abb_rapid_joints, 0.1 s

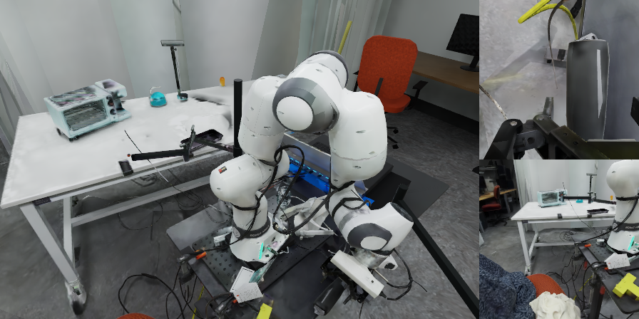R joints 86 14 26 -155 -39 144 -39, -292 -99 45, 14 35 -93, 98 11 19, 81. Camera -478 425 890, 64 -51 -58, -62 -78 0
MoveAbsJ [86.2,13.7,26.4,-154.8,-39.1,144.1,-38.6], vmax, fine, tool0;
g_MoveTo 80.9;

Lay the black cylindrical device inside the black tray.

MoveAbsJ [87.0,16.5,24.7,-153.8,-42.1,145.0,-34.8], vmax, fine, tool0;
g_MoveTo 81.6;
